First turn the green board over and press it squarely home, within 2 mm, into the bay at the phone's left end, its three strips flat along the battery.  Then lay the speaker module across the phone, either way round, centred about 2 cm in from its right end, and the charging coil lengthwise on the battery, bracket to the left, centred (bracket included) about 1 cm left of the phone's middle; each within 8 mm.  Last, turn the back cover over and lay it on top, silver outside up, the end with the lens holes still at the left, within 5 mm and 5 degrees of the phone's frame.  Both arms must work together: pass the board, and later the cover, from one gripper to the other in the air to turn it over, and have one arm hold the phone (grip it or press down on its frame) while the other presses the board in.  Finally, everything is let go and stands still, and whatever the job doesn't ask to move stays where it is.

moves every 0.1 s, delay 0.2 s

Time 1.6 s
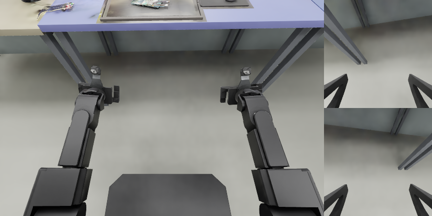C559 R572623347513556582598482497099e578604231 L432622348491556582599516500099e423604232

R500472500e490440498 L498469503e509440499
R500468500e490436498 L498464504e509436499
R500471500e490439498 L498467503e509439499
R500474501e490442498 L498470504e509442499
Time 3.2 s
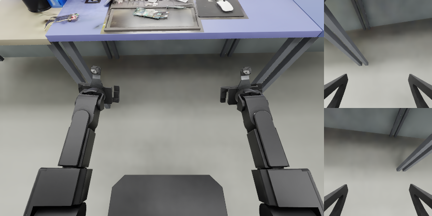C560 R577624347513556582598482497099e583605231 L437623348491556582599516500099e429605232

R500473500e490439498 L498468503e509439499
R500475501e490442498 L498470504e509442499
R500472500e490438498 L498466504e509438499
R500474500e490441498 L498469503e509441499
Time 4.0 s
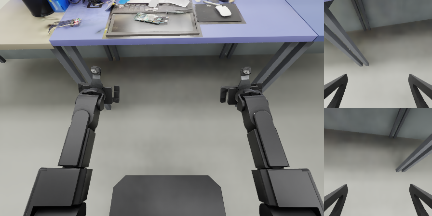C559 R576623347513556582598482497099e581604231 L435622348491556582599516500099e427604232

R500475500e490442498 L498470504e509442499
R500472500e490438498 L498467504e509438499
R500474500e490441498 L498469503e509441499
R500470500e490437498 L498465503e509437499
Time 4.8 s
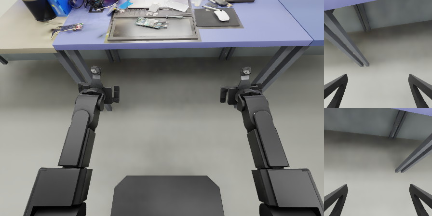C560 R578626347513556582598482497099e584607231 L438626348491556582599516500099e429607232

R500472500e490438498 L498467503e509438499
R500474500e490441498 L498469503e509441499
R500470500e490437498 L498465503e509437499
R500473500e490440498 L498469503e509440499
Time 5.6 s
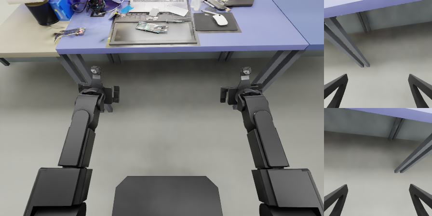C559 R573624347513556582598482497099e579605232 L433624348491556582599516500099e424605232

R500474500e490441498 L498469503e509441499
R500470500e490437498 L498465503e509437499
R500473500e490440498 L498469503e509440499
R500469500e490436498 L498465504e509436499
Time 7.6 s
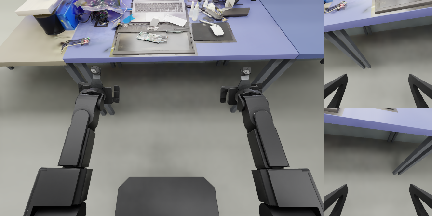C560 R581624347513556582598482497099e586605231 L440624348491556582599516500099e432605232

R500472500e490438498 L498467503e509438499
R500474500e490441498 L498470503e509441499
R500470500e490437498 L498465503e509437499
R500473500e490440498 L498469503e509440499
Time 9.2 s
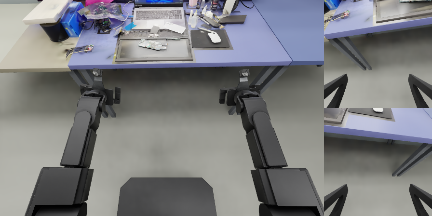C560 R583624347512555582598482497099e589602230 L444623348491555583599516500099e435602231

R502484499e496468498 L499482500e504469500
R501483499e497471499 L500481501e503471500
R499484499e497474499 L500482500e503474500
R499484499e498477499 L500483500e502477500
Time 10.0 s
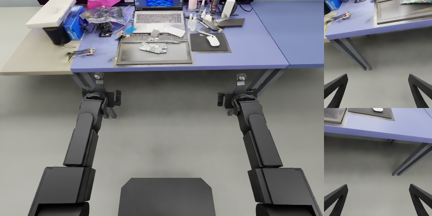C559 R576629349512556582598482497099e580603232 L435628350491555583599516500099e429603233

R500492500 L500492500
R500495500 L500495500
R500497501 L500497500
R500498501 L500498500
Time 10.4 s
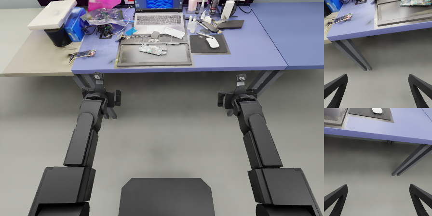C559 R576632348513556582598482497099e580605232 L435630350491555583599516500099e429605233

R500498501 L500498500
R500498501 L500498500
R500498501 L500498500
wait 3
B505500501
B510501501
B515501501
B519501501
B521502502
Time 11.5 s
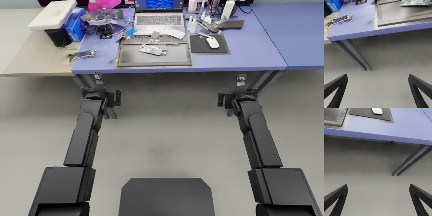C560 R578633349513556582598482497099e582606232 L437631350491555583599516500099e431606233

B521502502
B521502502
B521502501
B521502501
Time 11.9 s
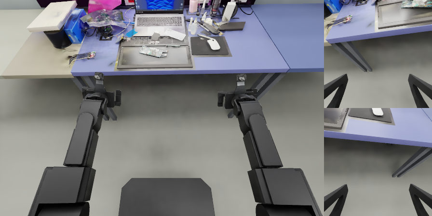C561 R574633345513556582598482497099e578607229 L434632347491555583599516500099e427607230

B521502502
B521502502
B521503502
B521503501
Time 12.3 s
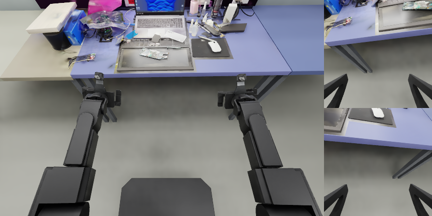C559 R579631349512556582598482498099e583604232 L438630349490555583599516501099e433604232

B521503501
B520502502
B520502502
B520502501
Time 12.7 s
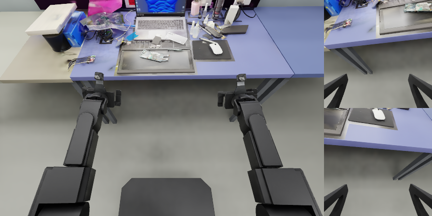C560 R575633344513556582598482496099e578606227 L435631347491555583599516499099e428606230

B521502501
B521503501
B521503502
B521503502
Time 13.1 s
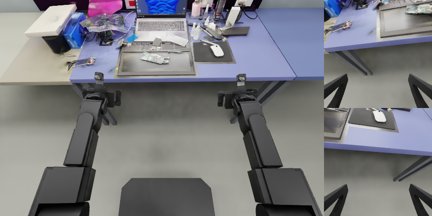C560 R578633348513556582598482497099e581606231 L437632350491555583599516500099e431606233

B521502502
B521502502
B521502501
B521502501
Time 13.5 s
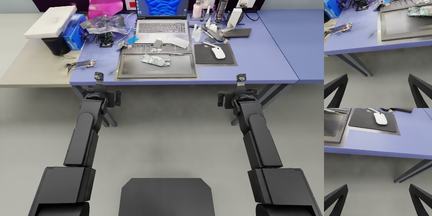C559 R578630351513556582598482497099e581604234 L437629352491555583599516500099e431604235

B521502501
B520503502
B520503502
B520503502
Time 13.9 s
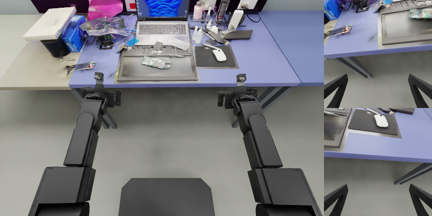C560 R581632346513556582598482496099e584605230 L441631349492555583599516499099e433605232

B521502501
B521502501
B521502502
B521502502
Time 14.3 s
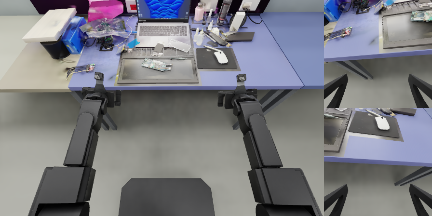C560 R577633347513556582598482497099e580606230 L436631349491555583599516500099e430606232

B521502501
B521502501
B521503501
B521503502
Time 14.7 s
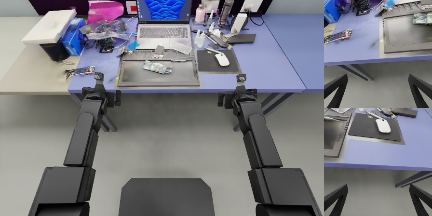C560 R576631345513556582598482497099e579604228 L435630347491555583599516500099e429604230

B521503502
B520502502
B520502502
B520502501
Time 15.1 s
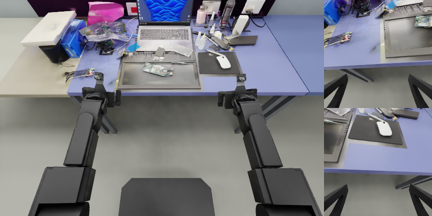C559 R577633348513556582598482497099e581607232 L437632350491555583599516500099e430606233

B521502501
B521503502
B521503502
B521503501
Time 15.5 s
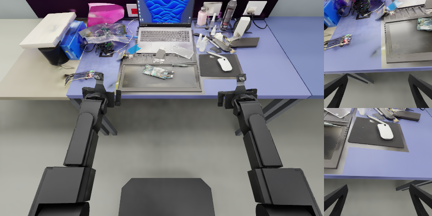C560 R575633344513556582598482496099e578607227 L434632346491555583599516500099e428607229

B521502501
B521502502
B521502502
B521502501
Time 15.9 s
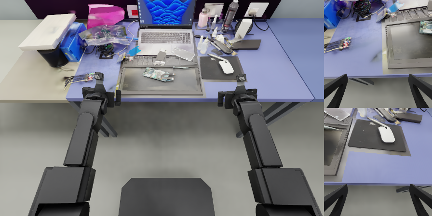C560 R580635346512556582598482497099e584608229 L440634347490555583599516501099e434608230

B521502501
B520502501
B520502502
B520503502
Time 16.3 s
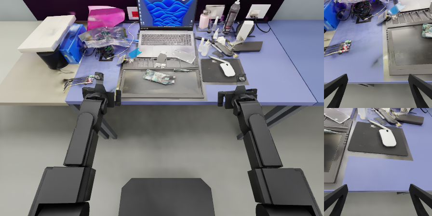C560 R579633347513556582598482497099e582607231 L438632349491555583599516500099e432607232

B521503502
B521503502
B521502501
B521502501
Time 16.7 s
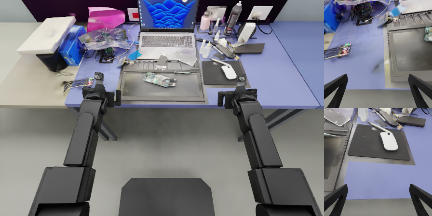C560 R577633349513556582598482497099e581607232 L436632350491555583599516500099e430607233

B521502501
B521502502
B521503502
B521503502
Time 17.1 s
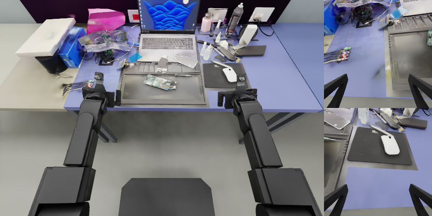C560 R579637346512556582598482497099e583610230 L438635348491555583599516500099e433610231

B521503501
B521502501
B521502502
B520502502
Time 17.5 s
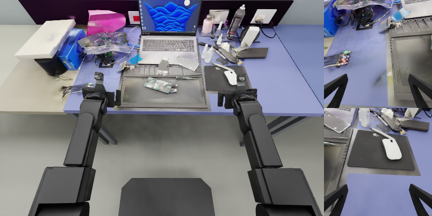C560 R573632345513556582598482496099e576605229 L432630348491555583599516500099e425605231

B520502502
B520502502
B521502501
B521502501
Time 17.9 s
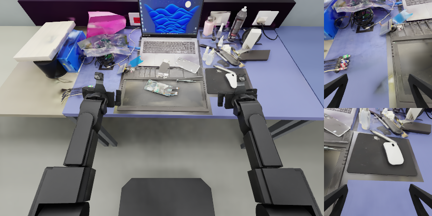C560 R580630347513556582598482497099e584604231 L439629349491555583599516500099e433604232

B521503501
B521503502
B521503502
B521502502
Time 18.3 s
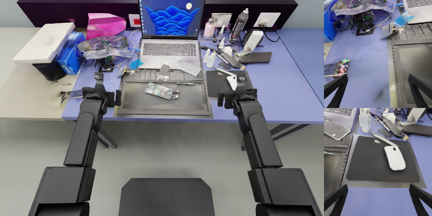C559 R576633349512556582598482498099e581606233 L435631349490555583599516502099e430606232

B521502501
B521502501
B521502501
B521502502
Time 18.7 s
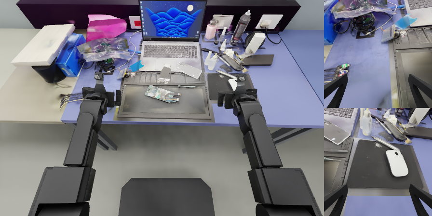C560 R580634347513556582598482497099e583608231 L439633349491555583599516500099e433608232

B520502502
B520502502
B520503502
B521503501
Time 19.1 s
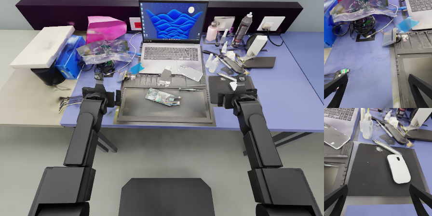C560 R580629348513556582598482497099e584602232 L440628350491555583599516500099e433602233

B521503501
B521502501
B521502502
B521502502
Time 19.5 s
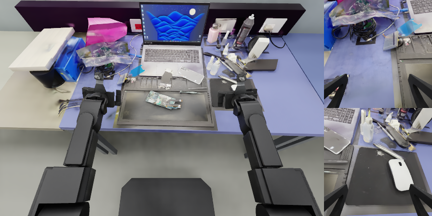C559 R580632349514556582598482496099e582605233 L439630353492555583599516499099e431605236

B521502502
B521502502
B521503501
B521503501
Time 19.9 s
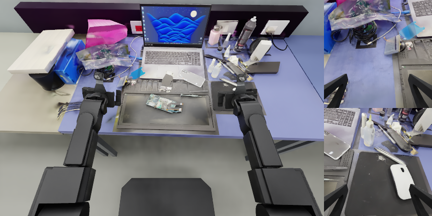C560 R581633347513556582598482497099e584606231 L440631349491555583599516500099e434606232

B521503501
B521502502
B521502502
B520502502
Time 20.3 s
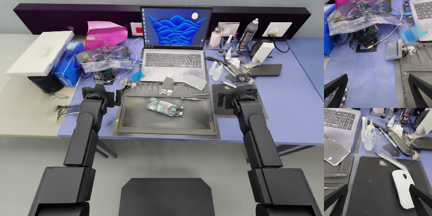C560 R578632350512556582598482498099e582606233 L437631350490555583599516501099e432606233

B520502501
B520502501
B521502502
B521502502
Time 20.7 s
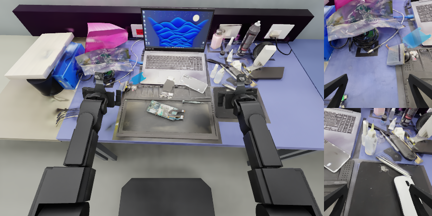C559 R577630352512556582598482498099e582603235 L436629352490555583599516501099e431603235

B521503501
B521503501
B521503502
B521502502
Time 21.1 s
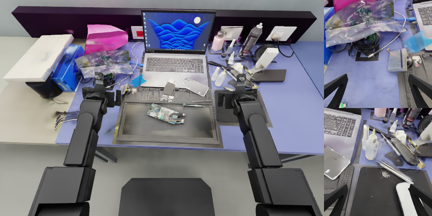C560 R578632349513556582598482496099e581606233 L437631352491555583599516500099e430606235

B521502502
B521502501
B521502501
B521502501
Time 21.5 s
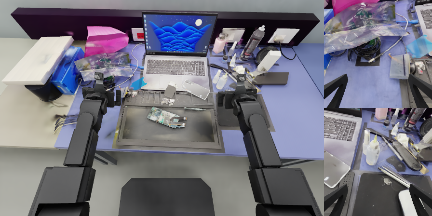C559 R578630350512556582598482497099e582603233 L437629351490555583599516501099e431603234

B521502501
B521502502
B520503502
B520503502
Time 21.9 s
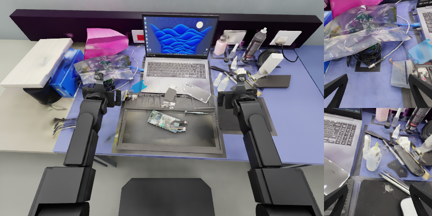C560 R576633346513556582598482496099e578606230 L435632349491555583599516500099e428606232

B515502501
B511502501
B506501500
hold
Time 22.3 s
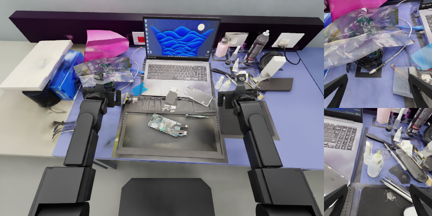C560 R579632348512556582598482497099e583605231 L438631349491555583599516501099e432605232

hold
hold
R493498497498497499500 L501498499498504501500
R487498494495494498500 L502497497497509502500
R474495488491488495494 L500492494495517506500
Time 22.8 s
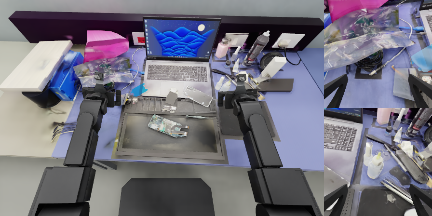C560 R579632348512557581598482498099e583605231 L438631349491556583599516499099e431605232

R463492483489482492494 L502489492492524508500
R455488479487477490492 L503486490491531510500
R450488476484475489500 L503483491490535511500
R445485477484474490494 L502480493490536512500
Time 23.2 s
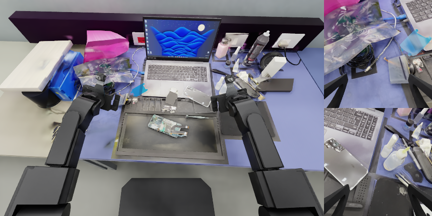C560 R567634342502570572595477520093e585605232 L441631345511565575593520469099e419600233

R443482481485474492500 L501482494490536512500
R444482482486474491495 L502489490488536512500
R445485480485474491500 L499493490487534513500
R442487478483474492494 L499492491487534512500
